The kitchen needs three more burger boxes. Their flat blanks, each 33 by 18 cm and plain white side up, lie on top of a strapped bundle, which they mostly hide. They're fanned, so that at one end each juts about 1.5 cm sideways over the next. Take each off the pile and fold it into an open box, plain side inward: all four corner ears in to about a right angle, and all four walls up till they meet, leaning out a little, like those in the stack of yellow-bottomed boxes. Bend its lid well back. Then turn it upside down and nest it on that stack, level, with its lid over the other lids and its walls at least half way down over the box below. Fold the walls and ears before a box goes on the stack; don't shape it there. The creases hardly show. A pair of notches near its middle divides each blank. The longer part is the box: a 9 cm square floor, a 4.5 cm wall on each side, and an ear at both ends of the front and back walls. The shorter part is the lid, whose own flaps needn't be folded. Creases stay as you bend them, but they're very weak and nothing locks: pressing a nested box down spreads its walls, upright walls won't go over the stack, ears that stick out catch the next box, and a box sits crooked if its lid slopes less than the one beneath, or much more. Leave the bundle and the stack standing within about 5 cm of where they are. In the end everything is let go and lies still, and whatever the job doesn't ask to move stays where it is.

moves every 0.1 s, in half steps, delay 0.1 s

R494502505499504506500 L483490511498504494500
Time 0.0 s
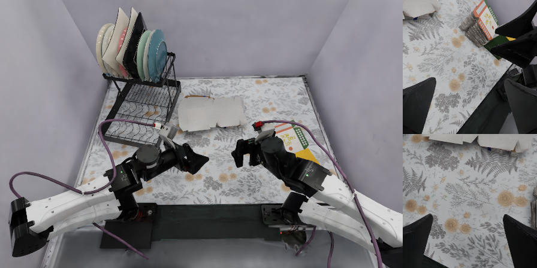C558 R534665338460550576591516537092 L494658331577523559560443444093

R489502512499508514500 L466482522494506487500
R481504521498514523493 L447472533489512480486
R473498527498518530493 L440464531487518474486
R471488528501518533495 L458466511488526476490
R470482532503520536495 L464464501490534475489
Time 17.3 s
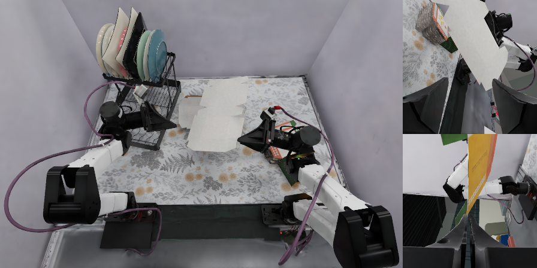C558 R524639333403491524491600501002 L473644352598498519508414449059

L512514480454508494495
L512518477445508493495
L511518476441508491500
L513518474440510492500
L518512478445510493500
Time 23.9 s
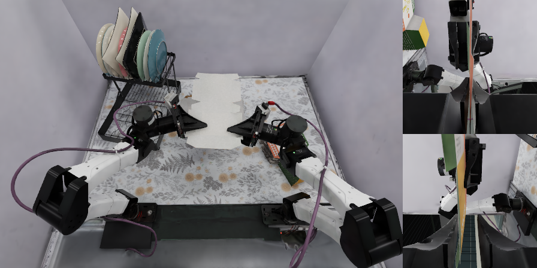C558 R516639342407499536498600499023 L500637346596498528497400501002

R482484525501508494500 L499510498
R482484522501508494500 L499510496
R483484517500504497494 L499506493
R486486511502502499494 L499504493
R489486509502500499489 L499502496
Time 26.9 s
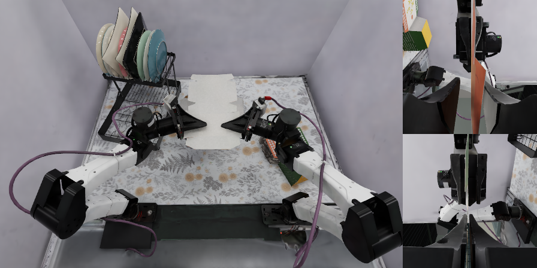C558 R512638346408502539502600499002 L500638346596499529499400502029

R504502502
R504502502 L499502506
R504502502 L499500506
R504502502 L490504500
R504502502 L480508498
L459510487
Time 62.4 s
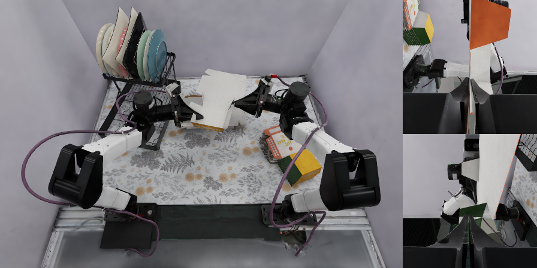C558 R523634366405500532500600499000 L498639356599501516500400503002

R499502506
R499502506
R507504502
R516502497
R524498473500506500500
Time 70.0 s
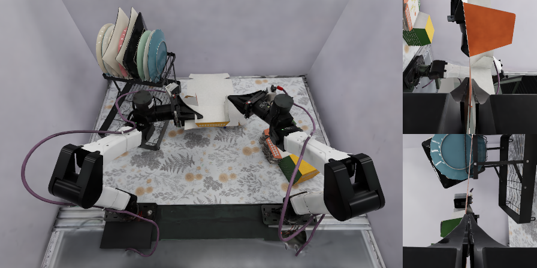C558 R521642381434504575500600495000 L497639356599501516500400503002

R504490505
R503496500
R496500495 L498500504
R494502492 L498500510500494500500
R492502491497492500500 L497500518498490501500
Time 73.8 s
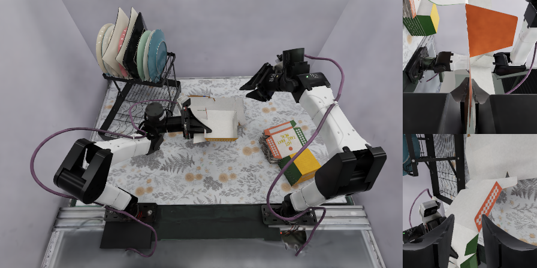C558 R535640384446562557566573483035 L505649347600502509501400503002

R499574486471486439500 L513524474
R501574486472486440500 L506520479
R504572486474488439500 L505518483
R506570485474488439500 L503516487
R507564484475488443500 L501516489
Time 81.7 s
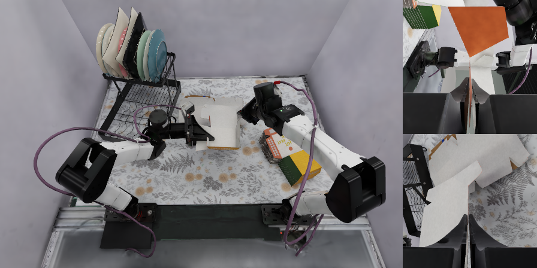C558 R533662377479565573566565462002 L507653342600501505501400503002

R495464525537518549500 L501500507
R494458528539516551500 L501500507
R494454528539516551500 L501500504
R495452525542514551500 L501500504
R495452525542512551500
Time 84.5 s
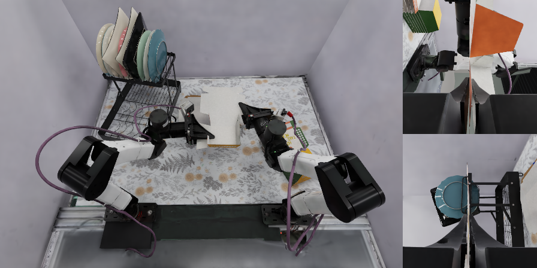C558 R533653381472497596495600502002 L507653344600501508501400504002

R497506500
R500506500
R500506500
R503504500
hold
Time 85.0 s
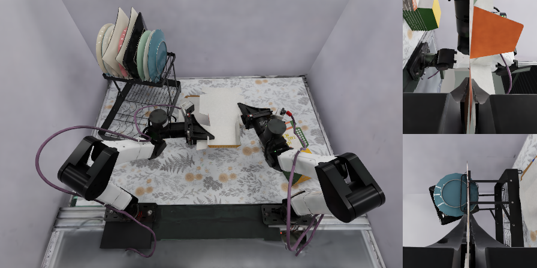C558 R533654381470498596496600501002 L507653343600501506500400504002

hold
hold
hold
hold
R503498500501502502533
R503498500501502502533
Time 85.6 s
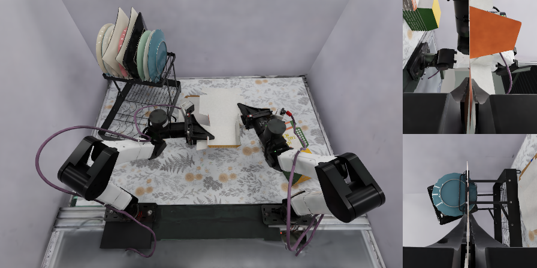C558 R532654381470499595497600500004 L507653343600501506500400503002

R504498502501504502526
R512498506501508502500
R513498507501510502500
R513498507501508502500
R512498506501508502500
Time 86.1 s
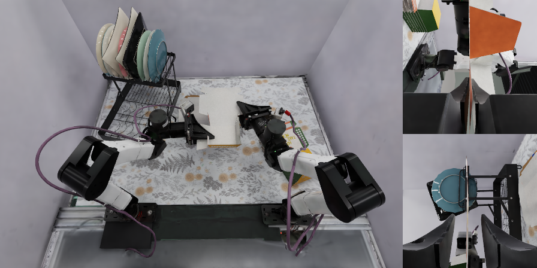C558 R531654380467499594497600500033 L507653344600500507500400503002

R506498501501494502500
R500498497500482500500
R491500492500466500500
R483500485500452500500
R472500481500442500500
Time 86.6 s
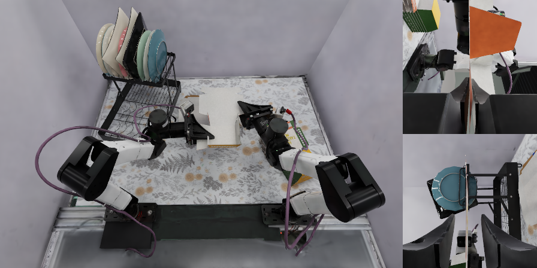C558 R532655380463499593497600500033 L507652344600500507500400503002

R463496476500434500500
R460488473504432502500
R463484471504434502500
R469486471504446502500
R475486472504450502500
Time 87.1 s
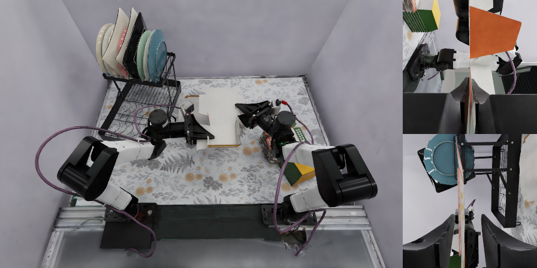C558 R529656378436501577498600497033 L507653344600500507500400503002

R477486472504452502500
R483488483503464500494
R488488489501476502494
R492490491501486502489
R496492495500490503489
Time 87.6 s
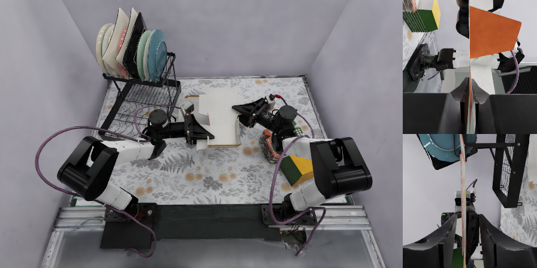C558 R525655376422500562498600498028 L507653344600500507500400503002

R499494498500494503489
R500494500500494503489
R501494502500496503490
R501494502498496501492
R501494502498496501494
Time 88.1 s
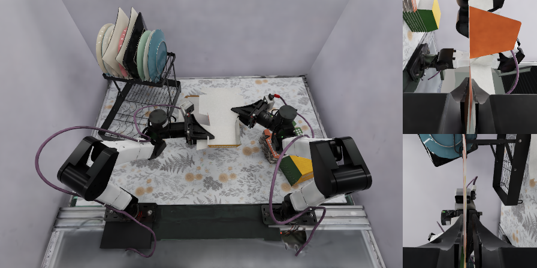C558 R525655375420499561498600498008 L507653344600500507500400503002

R501494502498498501495
hold
R504502502
R504502502
R503502500
R503502500497500500504
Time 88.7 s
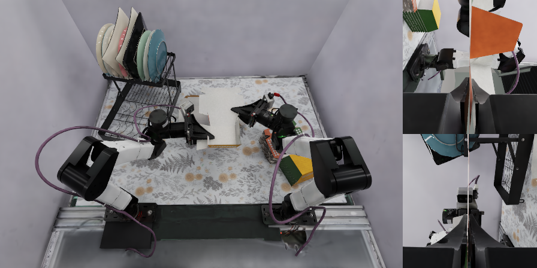C558 R525654375420499559498600499002 L507653344600501507500400503002

hold
hold
hold
hold
hold
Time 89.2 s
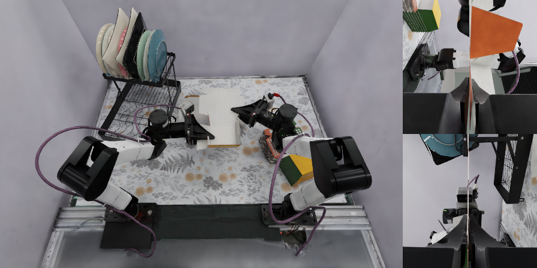C558 R525654375419500559498600498002 L507653344600501507500400503002

hold
R501494502 L500500500503500500500
R501486502
R502474499 L500500500507500499500
R502460493 L500498500510500500500
R501446486 L500498500513500500500
R502438480506502501500 L500498500516500500500
R501442473506502501500 L500498500516500500500
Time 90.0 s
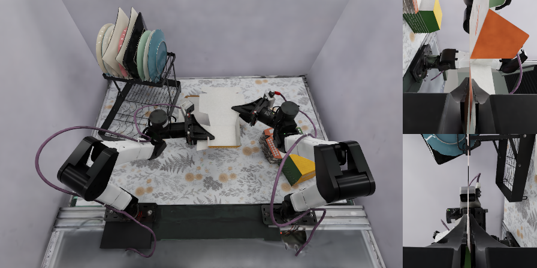C558 R525650374419500559498600496002 L507653343600501507501400499002

R500454472 L500498503516500500500
R500468477 L500496503512500498500
R499476480 L500498503510500500500
R499480483 L498498504509498498500
R498480481 L498498504507498499500
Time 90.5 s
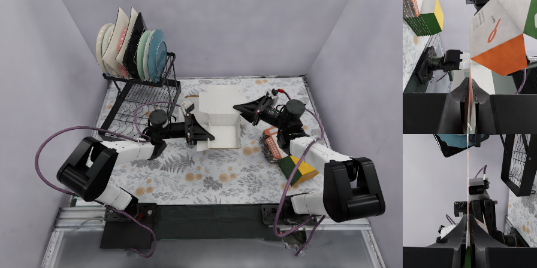C558 R525643369418500557498600497002 L508653343600500506501400492002

R497482484504506499500 L499498506507498499500
R497486484506506501500 L498500504
R497490484506506501500 L499500506506498501500
R497490484506506501500 L498500504
R499492483506506501500 L498502504
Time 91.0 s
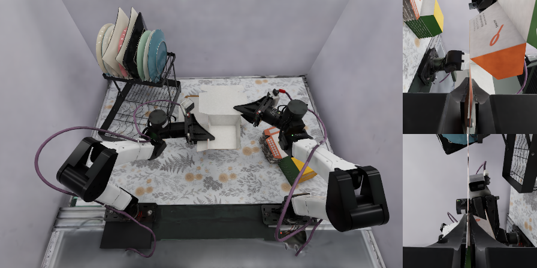C558 R525641366418500557498600496002 L508652343600499506500401487002

R499494483506506501500 L500502503503500500500
R500498487506506501500 L500504503
R498498491506506501500 L500504503
R498500494506506501500 L500502503
R499500496506506501500 L501502504
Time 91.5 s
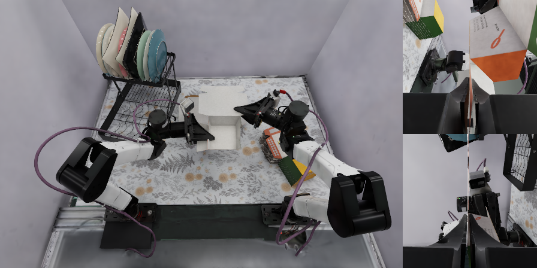C558 R525640365417500557498600497002 L508652343600499506500401485002

R499500496506506501500 L501502504
R499500496506506501500 L501502504
R499498496506506501500 L500502503
R500498500506506501500 L501502504
L501500504
R501496504 L501500504
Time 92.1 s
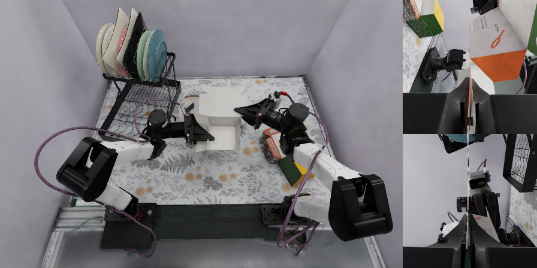C558 R525640364419500558498600497002 L507653342600499505500401485002

R501496504 L501498504
R500496503 L503498503
R500496503 L503498503
R501498502 L503500503
R501498502
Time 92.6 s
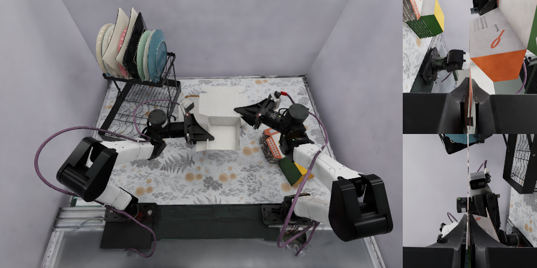C558 R525640364419499559498600499002 L507653343600499505500401485002

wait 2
R500498497
R501496494
R501498492
R500498490
R498500491
R498500491
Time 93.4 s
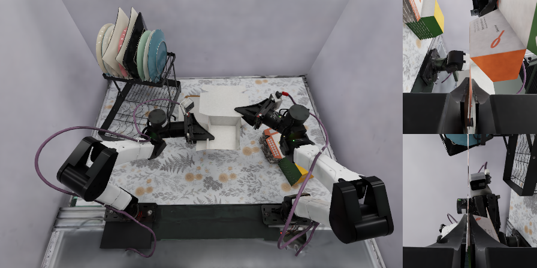C558 R525640364421498561498600500002 L507652343600499506500401485002

R497500493
R497500493
R497500493
R497502493 L500502497
R497502493 L499502496
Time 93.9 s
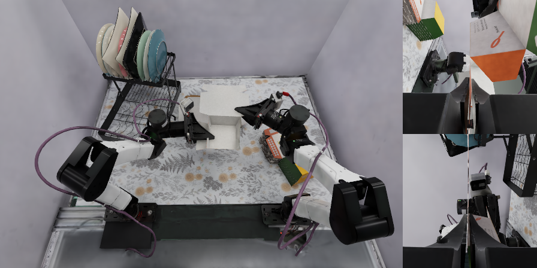C558 R526640364421498561498600501002 L507652344600499507500401485002

R497502493 L499502496
R497502493 L499502496
R495502494 L499502496
R495502494 L499502496
R496502495 L499502496
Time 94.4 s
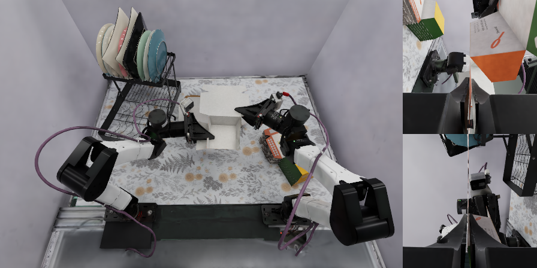C558 R526640364421498561498600500002 L507652344600499507500401485002

R496502495 L499502496
R497502497
R497502497
R497502497 L500502497
R497502497
R497502497
R497502497
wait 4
L499500498498500501517
L499500498498500501517
L499500498500500500514
R502500506 L500492497505500496500
R503502507 L499488498507500497500
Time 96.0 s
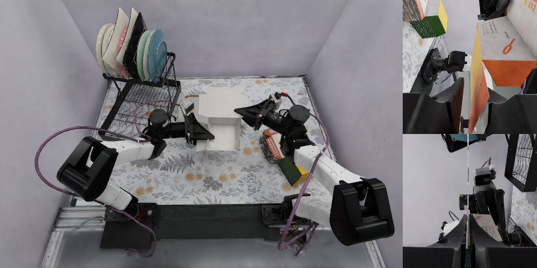C558 R525639362419498559497600498002 L507654344600501507502401489018

R503502507503504497500 L499488498507500497500
R503502507 L500488500507500497500
R502502506 L492492499506500495500
R502502506 L483494498506500495500
R502502506 L470498498506492495506
R502502506 L459502497502482496506
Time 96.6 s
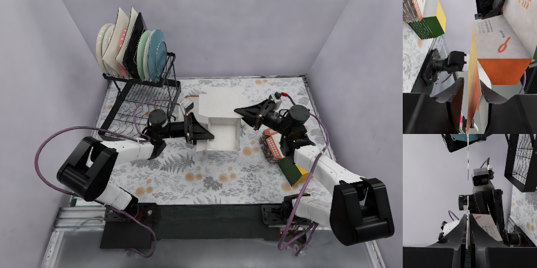C558 R525639362419498559497600499002 L507654344600500507501401486018

R501502504 L444502491502468493509
R501500504 L436494488504458492505
L428494484504450489507
L425496484504446489500
L436510490501448489493
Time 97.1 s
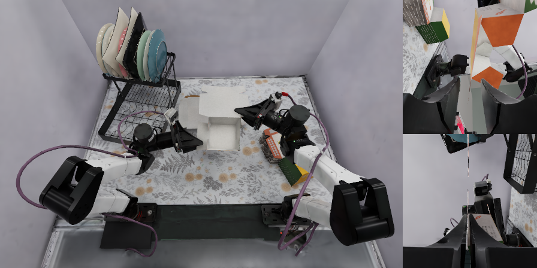C558 R525640363420498560498600500002 L496655338597497524501401484030

L448522499498452491490
L473536517494462492489
L490542526493470495489
L520514540496480495489
L539488548499486496491
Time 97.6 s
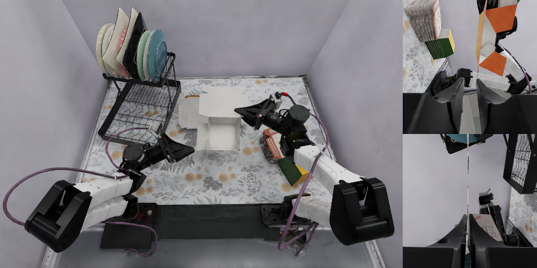C558 R525640363420498560498600500002 L489661337590494544502401484014

L534468542503490495494
L526432533511490491495
L515432519507490492500
L511438507502492496500
L507446505499494498500
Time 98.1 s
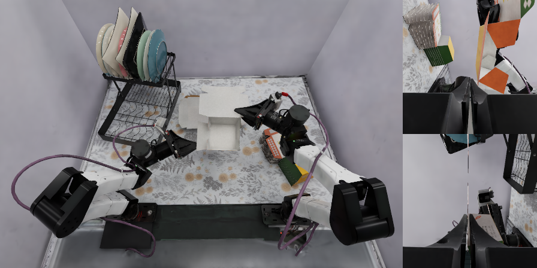C558 R525640363420498560498600500002 L494657340588493546501401483000

L508460509496494501500
L513472510493494503500
L518480509493494503500
L518480509493494503500
L512484511496494501500
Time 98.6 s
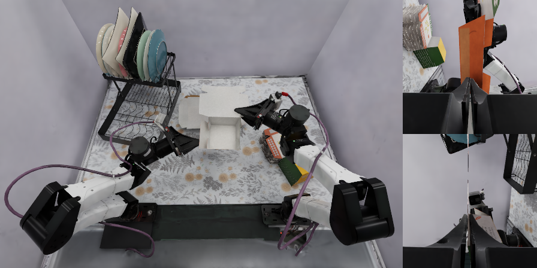C558 R525640363420498560498600500002 L496649339588491547500402483000

L506486513497494503500
L503488513
L502488512
L502486509
L502484509
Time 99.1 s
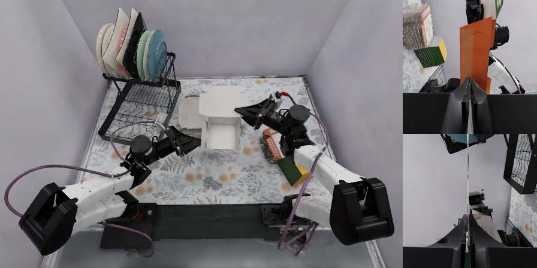C558 R525639363420498560498600500002 L497649339588494548501401485000

L502486509
L501490504
L501496502
hold
hold
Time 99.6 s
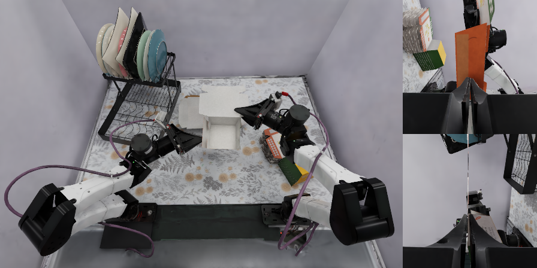C558 R525639363420498560498600500002 L497647340587493549501401484000

hold
hold
L503492503502498499500
L505486506
L509484505
L508486504
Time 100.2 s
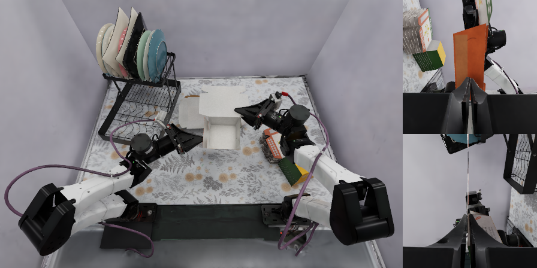C558 R525640363420498560498600500002 L498646341587493549501401484000

L510494502
L508502501
L508502501
L507502502
L505504503
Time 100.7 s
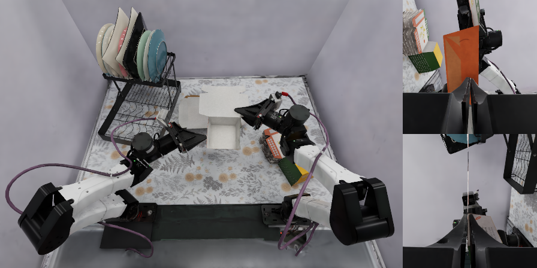C558 R525640363420498560498600500002 L499644340587492549500401483000

L505504503
L504506505
L504506505
L503508503
L503508503
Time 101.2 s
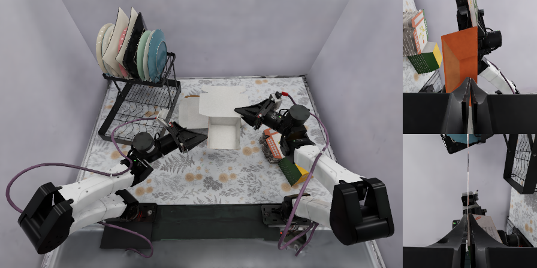C558 R525640363420498560498600500002 L500643340586492550501401483000

L503506503
L501504502
hold
hold
hold
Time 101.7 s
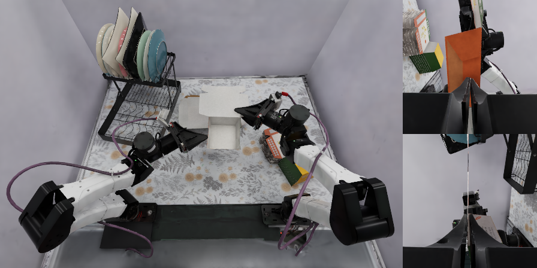C558 R525640363420498560498600500002 L500644341586493550501401484000

R503498500 L488500492
R504496499 L476502486
R510468500508500494500 L462500479
R516440500514502491500 L456502474
R514440499537502473500 L446516472494498505500
R514458491557502459500 L444530468489500509500
R509490492581502435500 L457532473487492513507
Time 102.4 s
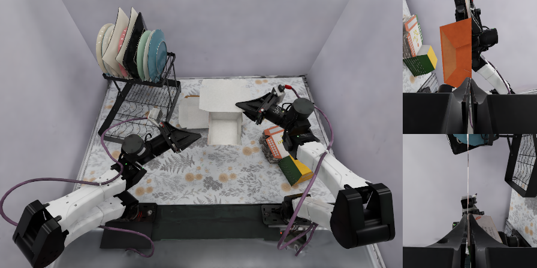C558 R526632364420497560502600508002 L493637338585487551498402478000

R506512495598504418500 L472532479485486517507
R506512498615504404500 L502532493483476524510
R507504497629504398500 L519520508483464527507
R506500495636504395500 L529500523487452528511
R507500499639506392500 L523490535493442529507
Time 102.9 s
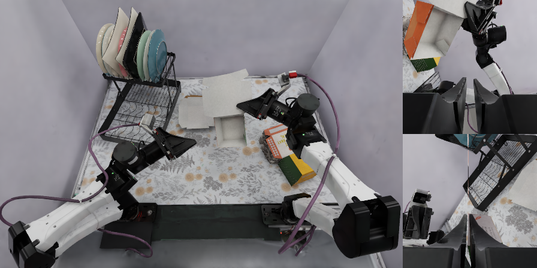C558 R527632363419500559543569559002 L492634331582493557505402480011

R509502505641508391500 L518494547495434529511
R512502508641510391500 L513498551495430529507
R514502511641512391500 L509492549497428528511
R514504511641512391500 L507484546499430527507
R517512512638512394500 L504476543500430526511
